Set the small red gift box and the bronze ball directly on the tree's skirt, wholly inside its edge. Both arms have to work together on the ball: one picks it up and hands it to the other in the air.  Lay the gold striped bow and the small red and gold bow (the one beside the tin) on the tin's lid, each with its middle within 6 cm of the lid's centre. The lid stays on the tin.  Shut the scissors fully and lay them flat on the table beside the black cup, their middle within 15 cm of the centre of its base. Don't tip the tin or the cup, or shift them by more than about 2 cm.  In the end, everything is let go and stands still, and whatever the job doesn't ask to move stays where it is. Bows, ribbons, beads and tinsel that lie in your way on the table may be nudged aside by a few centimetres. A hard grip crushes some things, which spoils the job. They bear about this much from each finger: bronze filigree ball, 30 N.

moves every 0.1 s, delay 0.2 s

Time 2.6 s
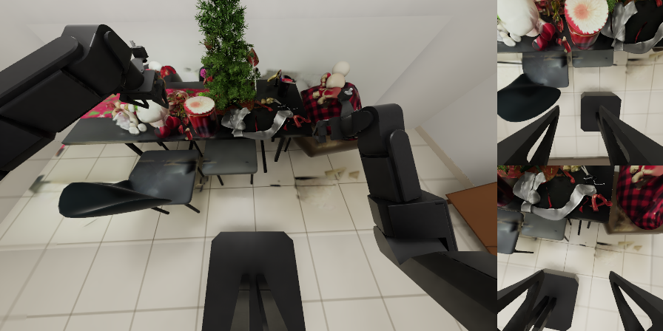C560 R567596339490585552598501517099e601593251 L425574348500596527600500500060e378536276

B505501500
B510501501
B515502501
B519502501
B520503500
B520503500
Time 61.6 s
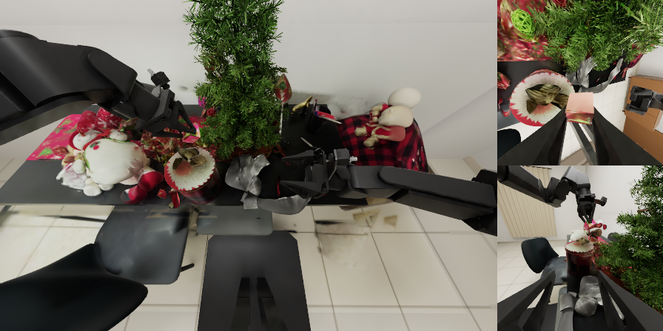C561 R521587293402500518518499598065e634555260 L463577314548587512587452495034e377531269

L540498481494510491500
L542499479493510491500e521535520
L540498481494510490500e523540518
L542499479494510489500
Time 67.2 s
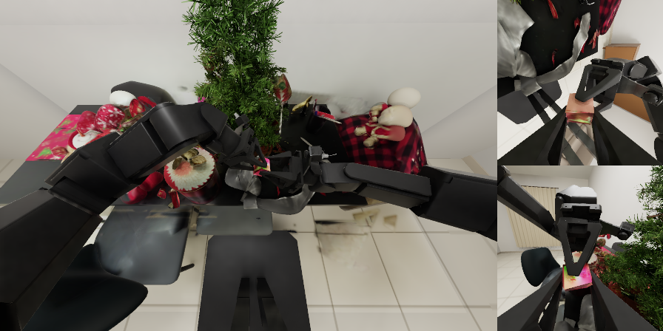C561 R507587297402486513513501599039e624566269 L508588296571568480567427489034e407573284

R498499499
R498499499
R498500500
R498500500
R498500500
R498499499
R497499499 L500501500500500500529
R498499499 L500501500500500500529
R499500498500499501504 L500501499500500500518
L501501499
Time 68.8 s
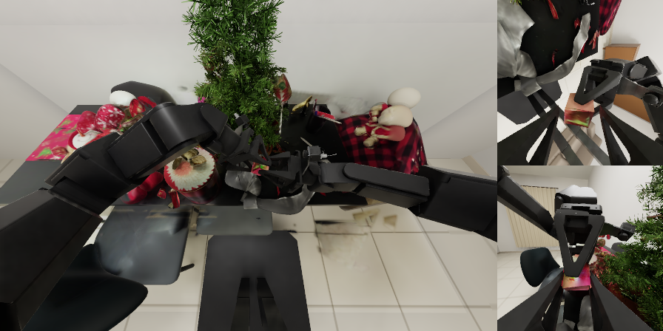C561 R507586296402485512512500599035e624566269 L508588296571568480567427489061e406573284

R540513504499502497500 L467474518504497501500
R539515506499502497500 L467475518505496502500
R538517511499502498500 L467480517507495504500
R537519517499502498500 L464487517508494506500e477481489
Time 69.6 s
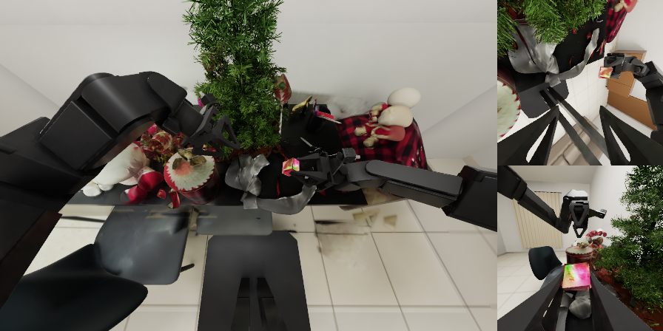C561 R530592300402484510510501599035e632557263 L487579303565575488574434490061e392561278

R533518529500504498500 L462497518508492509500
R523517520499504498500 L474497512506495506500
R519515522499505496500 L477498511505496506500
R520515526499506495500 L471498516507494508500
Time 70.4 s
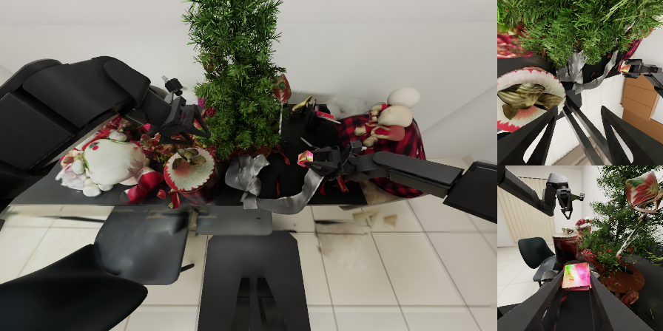C561 R546604314402493518518502598035e632556263 L467578312551585508586449492065e381549271

R507513526498508493500 L465501529504492509500
R505509518498506495500 L474500520503493506500
R504508516498506495500 L477502521502494506505
R504511519497508494500 L476504526502495508505e499482504
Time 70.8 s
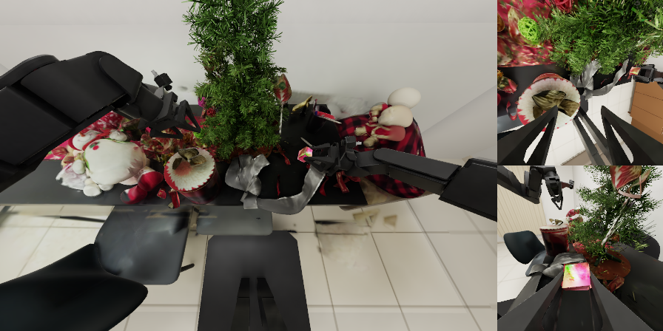C561 R548608320403502525525503597035e632556265 L460579318543589514590457494065e379545269

R504513522497508493500 L470504533502492509500e499480506
R502508515498505496500 L476500523502494506500
R502507515499505496500 L479503524501495506500
R504512519497508493500 L477506529500495507500
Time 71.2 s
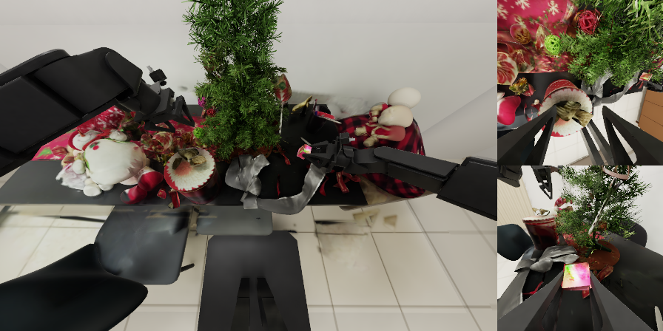C561 R550613327407513534535504594035e631556265 L451582327533593518594466500069e379539271

R504513522497509492500 L475506537500493508500
R501506514499505496500 L485503525500495505500
R498508516498505496500e495509503 L488503524500496504500
R498514523497507493500e492512506 L482505529501495506500e508487514
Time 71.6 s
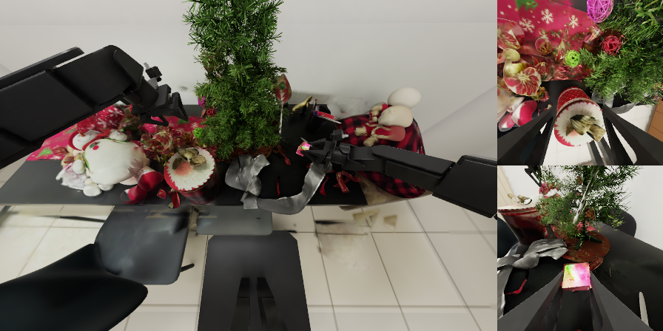C561 R552617334413524542544503590035e630557267 L443585336523595520597476506069e380537274

R497513529498509495500 L478506537501493508500e512484519
R498511516498506497500 L484500525500496506500
R494511518498505498500 L488505520499493504500
R489515525497505497500 L489511519498490503500
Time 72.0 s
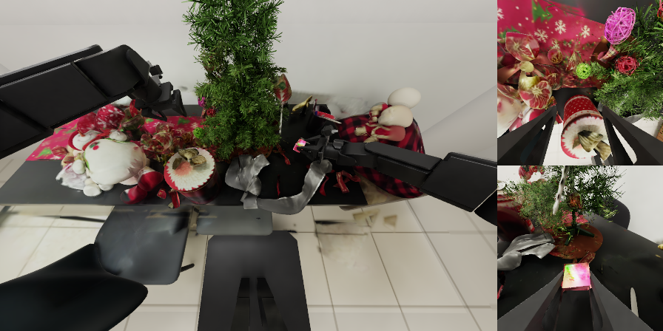C561 R551622341419533548551501586035e627560270 L438589346514597520598484510069e384534279

R482517532498505496500 L490513522498489504500
R488507524500504498500 L492507515499492503500
R488507521 L493509511499492502500
R484512523 L492512512499489502500
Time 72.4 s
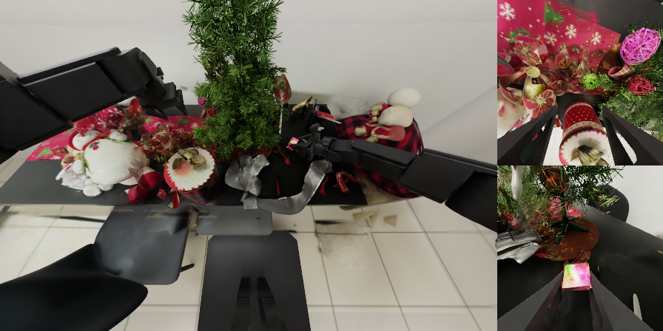C561 R546628350423539551556500583035e620564275 L435593352508598517597489521069e388535284

R477515529499502499500 L494516514497487502500
R481508518 L497512508498492501500e510501510
R485509517 L495514507498491502500
R485514520 L490515510498488503500
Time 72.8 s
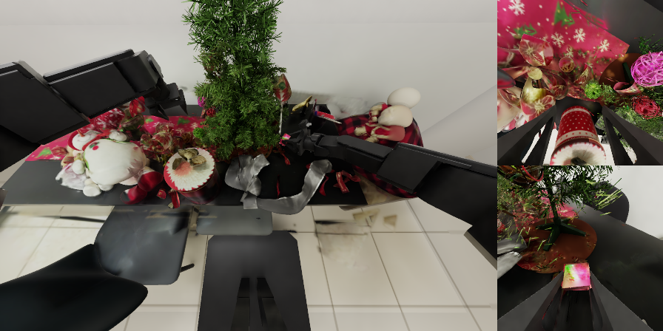C561 R538632358425539553558500582035e612568282 L434597356503599516594491534069e392536289

R482515525e469513517 L493515514499488503500
R476510520e470512515 L495521513498485503500
R484508520500503502500 L491526513498481503500
R498506514 L489529514498480503500
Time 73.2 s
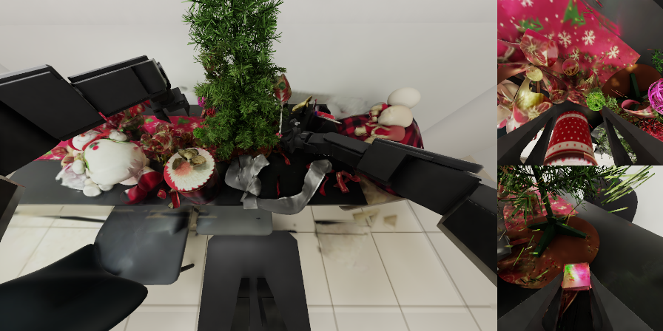C561 R531637364425541552557500582035e603571288 L431604359497599514588496548069e397539293

R503501509 L488528513499480503500
R504498505 L491517508499487501500
R503498505 L491515505500491500500
R503498505 L487514507502492501500
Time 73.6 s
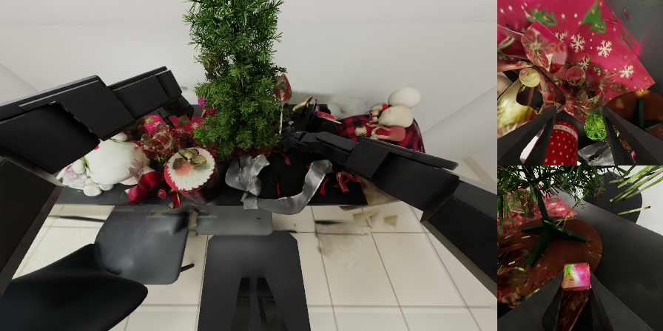C561 R527639367425541553558501582034e597573290 L429614363489599510574501567069e405546297

R502497504 L489518504501492500500
R500498502 L492516503500493500500
L494509503501495500500
L494506504502497500500
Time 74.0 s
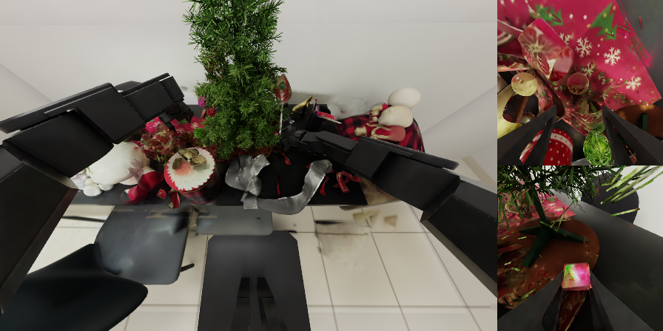C561 R528638368426540554559500581034e597573290 L425620365486599510567502574069e408550298

L495507502
L494508501501498499500
L495506502
L495506502502499499500
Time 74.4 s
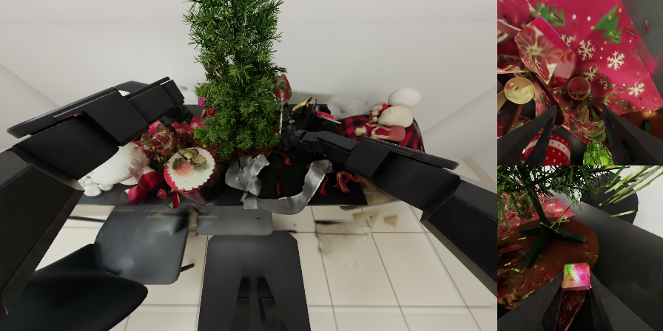C561 R528638368426540554559500581034e597573290 L423623366486598511565501576069e409553297

L495506502
L496504500
L496501501
L496499502
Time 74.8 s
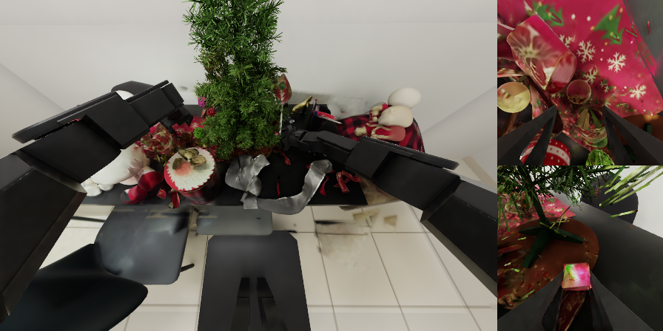C561 R528638368426540554559500581034e597573290 L422626366486598513566499576069e408555296

L497499502
L497499502
L497499502
L498499501
hold
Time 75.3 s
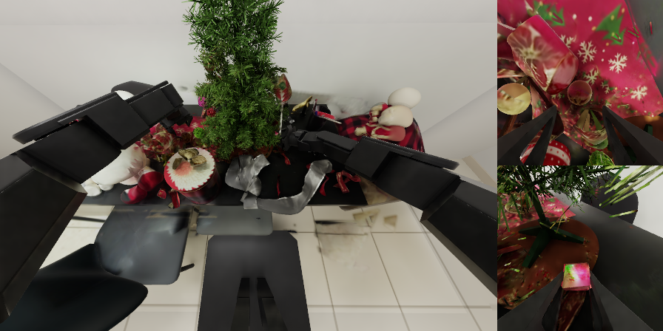C561 R528638368426540554559500581034e597573290 L422626366486598513565499576069e408555296

hold
R498502502 L499502500502501500500
R496502503 L499504500502502500500
R493502505 L501508497501504499500
R492501506 L500508497501504499500
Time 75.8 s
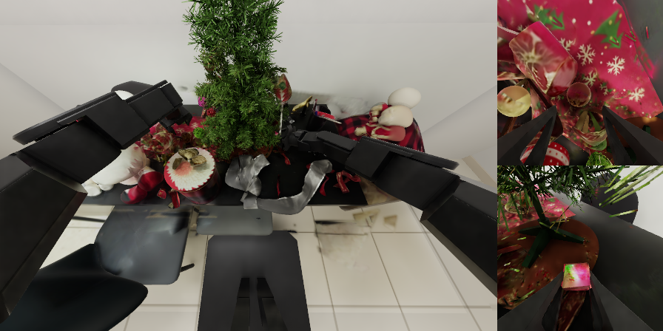C561 R528638368426540554559500581034e597573290 L422626367486598515565498576069e408555296

R493500507 L497506497502503499500
R494500507 L496506496502503500500
R494502507 L497506496501503500500
R493502506 L498506497501503499500
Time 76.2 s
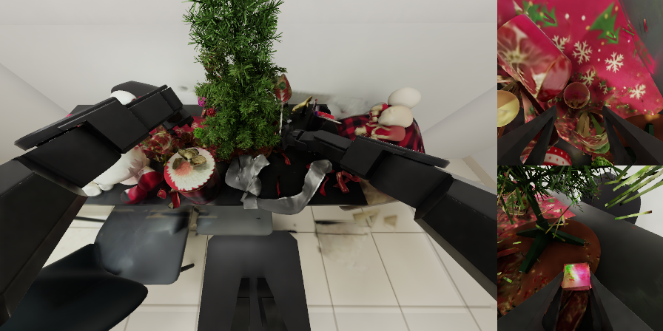C561 R526639370426540554559501581034e594574292 L422628367488598517569495573069e407557295

R493502506 L498505498502503499500
R493502506 L497506497502503499500
R493502507501499498500 L497507496501503499500
R493502506 L498507496501503500500
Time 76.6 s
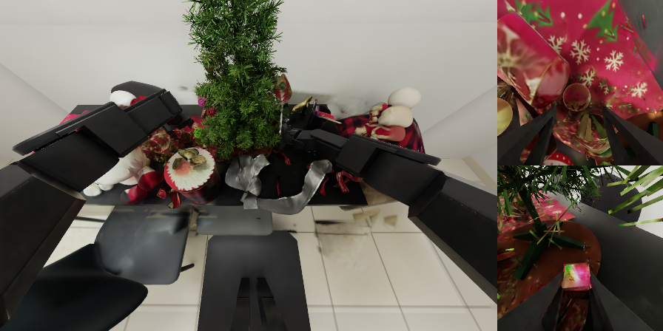C561 R523639372426540554559501580034e591574293 L422630367490597521572493569069e406559293

R493502505 L498507496501503500500
R494504504 L498506496501504499500
R493505504 L497507497
R494504505 L495509497
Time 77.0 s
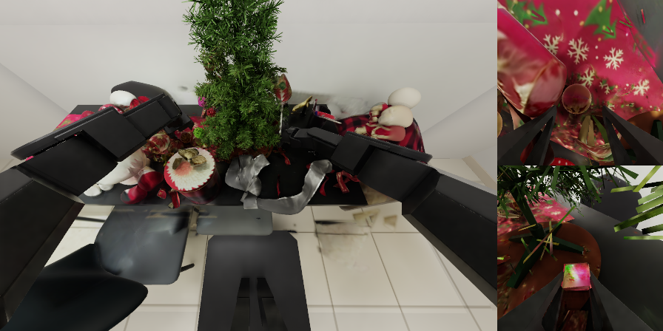C561 R521639374426539554559500581034e587573295 L423632367492597523575491565069e404560291

R493503505 L496511498
R494503505 L497512498
R494503504 L495514497
R494503505 L498515497499500500500
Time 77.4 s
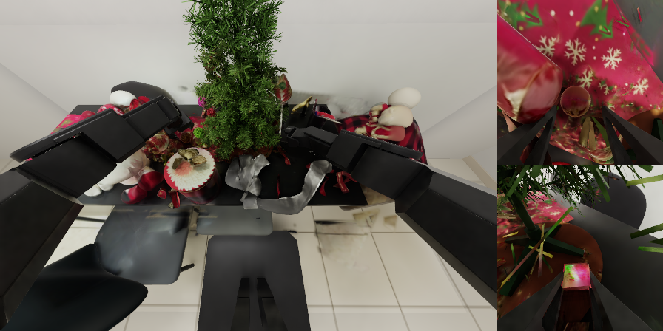C561 R519640376426539554559500581034e584573297 L422633367493597525577489563069e404561291

R495503504 L499515495
R500500500500500500500 L500500500500500500500
R500500500 L500500500
hold
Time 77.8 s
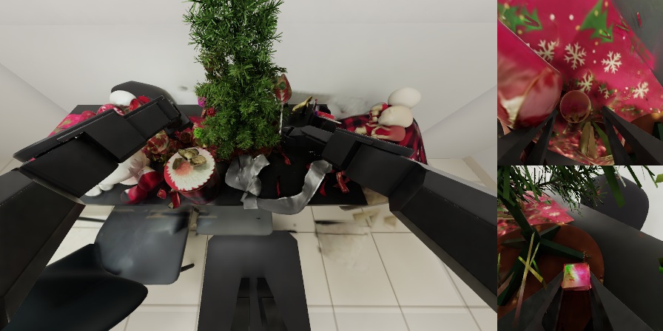C561 R517640377426539554559501581034e580573298 L421634369493596526577488563069e404561291

R501502500
R502502500
R502503500 L501502502498498501500
R502505501500500498500 L503503504496495501500
R502505502 L504505503496496501500
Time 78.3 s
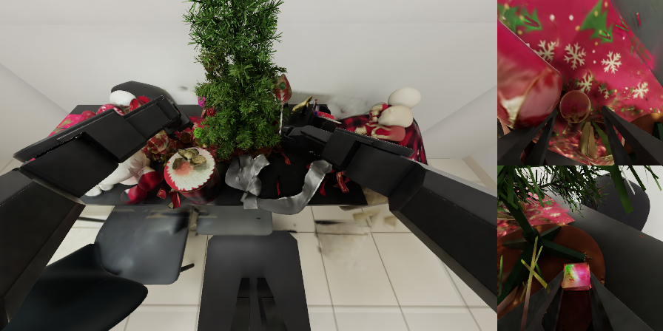C561 R516640377425539554559501581034e580573298 L421634369493596526576488563069e405561291

R499505501 L506506503496497501500
R498506501 L506504504495496501500
R499507500 L508506504494495501500
R500507499499499497500 L507506502496497501500
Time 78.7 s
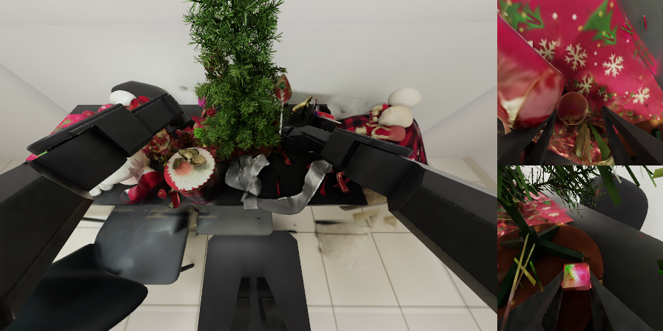C561 R517640378426539555560501580034e580573299 L422635370491597521572492569069e409560295

R501506498499499497500 L507505503496497501496
R501506498 L505505503495496501500
R500506498 L504503505495494501500
R500506498 L502499506498496501500
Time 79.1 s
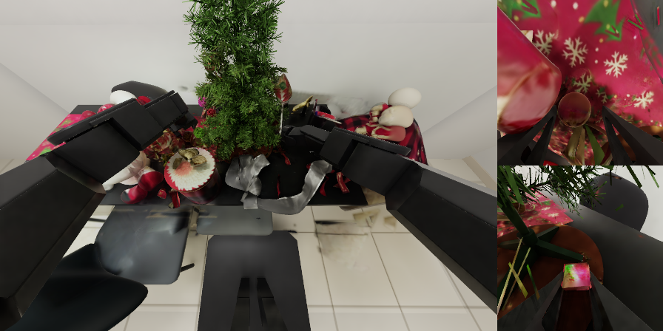C561 R517640378426539555560501580034e578573299 L424636371490598515569496573068e415559299

R500500500500500500500 L500500500500500500500
R500500500 L500500500500500500500
hold
hold
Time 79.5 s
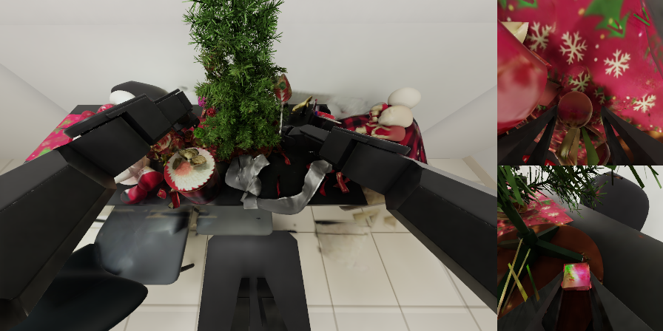C561 R516641378426539554559500581034e578573299 L426638372489599510565500576066e422558302

hold
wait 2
L500503499499500500500
R501502500 L500506498497499500500
R500503500 L501506499
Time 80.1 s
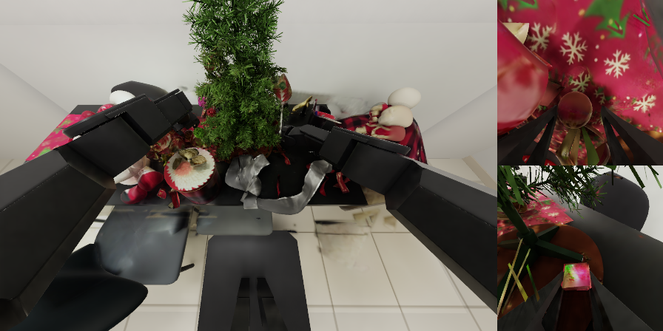C561 R516641378426539554559500581034e578573299 L425638372488599510565500576066e422558302

R501502500 L503505501498500499500
L502504501498500499500
L499502501
R500501500500500500520 L500500502500500500495
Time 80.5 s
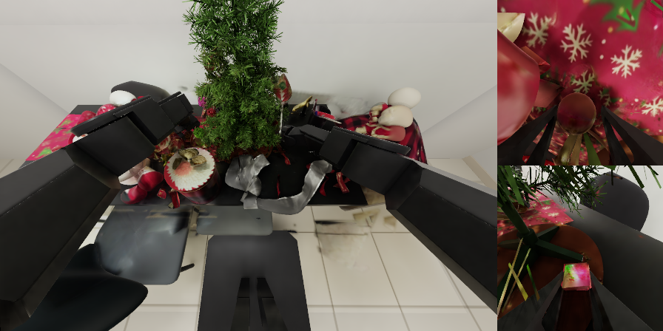C561 R516641378426539554559500581034e578573299 L425641370489599506564503576066e424559303

R500501500500500500520 L501498503500500500495
R500501500500500500514 L501498503500500500492
L502497504501500500492
L503497503501501500492
